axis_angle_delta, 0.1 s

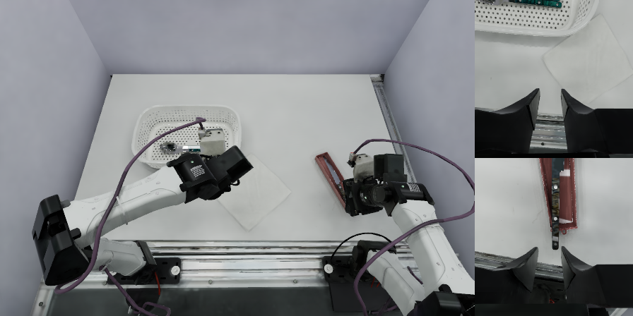R 167 -306 70, 39 10 -92, 22 -98 -1, 36. L 213 105 161, 63 6 -77, 10 -100 0, 34. Camera -114 43 856, 50 -1 -87, -1 -100 0

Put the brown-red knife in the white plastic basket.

right position: 0.8 -0.8 0.4; rotation: -0.23 -0.88 -0.42 2.4; gripper: 3.6
left position: 0.0 0.0 0.0; rotation: 0.85 0.47 -0.26 0.1; gripper: 3.4
